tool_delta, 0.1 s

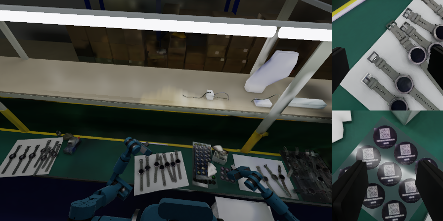R 537 1206 525, -16 88 46, 92 -4 39, 41. L -115 1110 645, 33 89 31, 75 -5 -66, 72. Camera 1272, 2 71 70, 100 -3 0

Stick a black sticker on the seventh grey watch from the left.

R504502509506488493501 L542527509494509516500
